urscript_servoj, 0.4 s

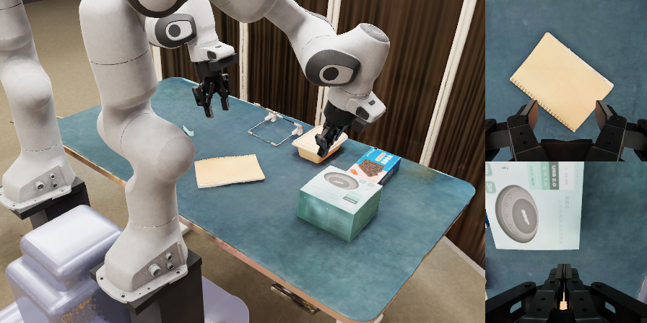R joints -5 -8 -29 -138 11 123 5, 390 -454 224, 1 27 -96, -100 0 -1, 1. L joints -18 -4 -20 -139 -19 142 22, 393 -84 219, 1 -23 -97, -100 -1 -1, 60. Camera -487 -933 807, 64 55 -53, 65 -76 0
servoj([-0.0789, -0.1419, -0.5050, -2.4107, 0.1974, 2.1404, 0.0893]) # right
rq_move(251) # right
servoj([-0.3125, -0.0709, -0.3482, -2.4181, -0.3381, 2.4784, 0.3806]) # left
rq_move(76) # left

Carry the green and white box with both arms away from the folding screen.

servoj([-0.0995, 0.0184, -0.5588, -2.2909, 0.3132, 2.0884, -0.0594]) # right
rq_move(255) # right
servoj([-0.3524, 0.0905, -0.3852, -2.3018, -0.3069, 2.5551, 0.2984]) # left
rq_move(75) # left
